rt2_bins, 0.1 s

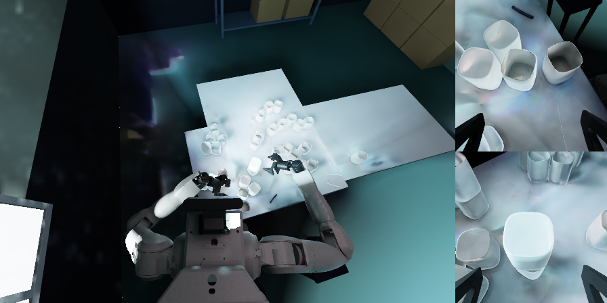R 508 -316 228, 36 73 -59, 90 -44 0, 89. L 341 -47 215, -12 -69 -71, -99 16 1, 88. Camera 57 -33 1348, 43 -2 -90, -1 -100 1

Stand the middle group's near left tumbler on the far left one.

0 128 128 128 128 128 128 0 128 113 116 129 128 124 1
